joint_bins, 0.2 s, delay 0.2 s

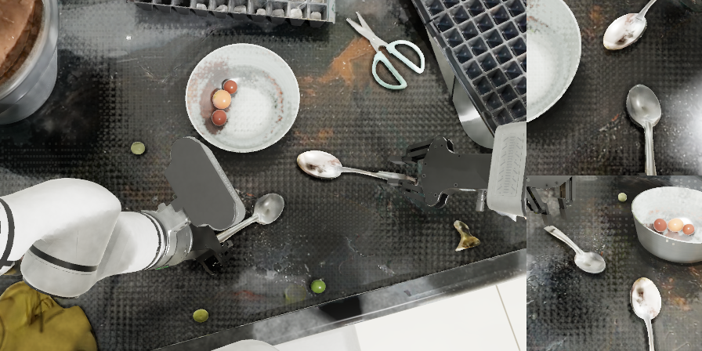R joints -7 99 -73 -69 -95 -84 76, 263 -269 52, 33 65 -68, 92 -40 7, 25. L joints -97 -91 12 -99 123 -16 -56, 239 -15 48, 4 -33 -94, -96 -28 5, 24. Camera 144 -33 873, 19 -7 -98, -25 -97 2

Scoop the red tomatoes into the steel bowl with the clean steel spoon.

124 119 134 117 135 119 138 106 109 138 136 119 111 139 132 106
